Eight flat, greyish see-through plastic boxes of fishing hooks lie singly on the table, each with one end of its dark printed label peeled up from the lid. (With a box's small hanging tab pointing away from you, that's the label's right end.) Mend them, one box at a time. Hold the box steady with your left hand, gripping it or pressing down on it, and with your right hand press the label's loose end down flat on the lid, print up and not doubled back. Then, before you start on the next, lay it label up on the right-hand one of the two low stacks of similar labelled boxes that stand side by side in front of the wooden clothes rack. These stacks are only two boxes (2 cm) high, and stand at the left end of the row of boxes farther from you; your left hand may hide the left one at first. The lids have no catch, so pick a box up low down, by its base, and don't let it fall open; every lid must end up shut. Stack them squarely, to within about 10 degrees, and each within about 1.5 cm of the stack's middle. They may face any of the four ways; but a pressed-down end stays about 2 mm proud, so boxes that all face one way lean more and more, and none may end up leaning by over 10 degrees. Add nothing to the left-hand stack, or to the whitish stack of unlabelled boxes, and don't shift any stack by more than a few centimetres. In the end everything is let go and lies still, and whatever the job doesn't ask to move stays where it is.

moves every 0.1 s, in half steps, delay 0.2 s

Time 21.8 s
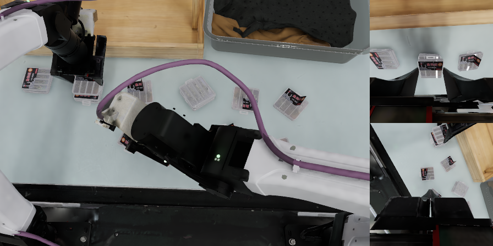C568 R479645300441566547547481586000 L437668345502597525600500493066

L495516493
L493516493
L491512493
L491512493
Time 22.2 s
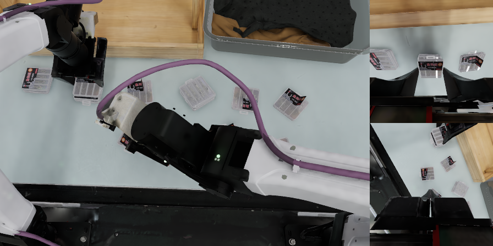C568 R479645300441566547547481586000 L437669345502597525600500493066

L491512493
L491512493
L493510493
L495506495
